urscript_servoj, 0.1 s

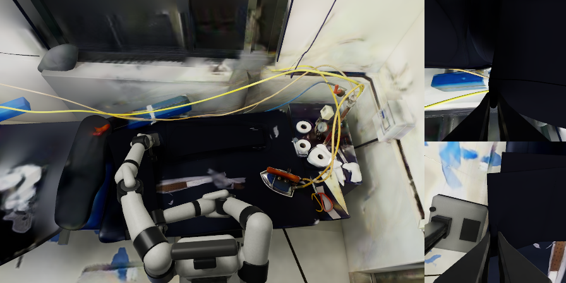R joints -32 -20 -86 -102 38 90 7, 156 267 180, 2 33 -94, 96 25 11, 9. L joints -76 25 -85 -41 -66 -31 -19, 625 287 218, 54 16 -83, -18 98 7, 9. Camera -97 -33 1386, 51 -1 -86, -7 -100 -2
servoj([-0.5661, -0.3551, -1.5010, -1.7773, 0.6679, 1.5641, 0.1308]) # right
rq_move(231) # right
servoj([-1.3294, 0.4316, -1.4829, -0.7183, -1.1601, -0.5433, -0.3301]) # left
rq_move(230) # left

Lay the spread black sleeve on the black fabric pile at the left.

servoj([-0.4264, -0.5494, -1.5130, -1.5417, 0.6519, 1.5225, 0.1745]) # right
rq_move(255) # right
servoj([-1.3191, 0.4506, -1.4912, -0.7018, -1.2559, -0.5327, -0.2033]) # left
rq_move(255) # left
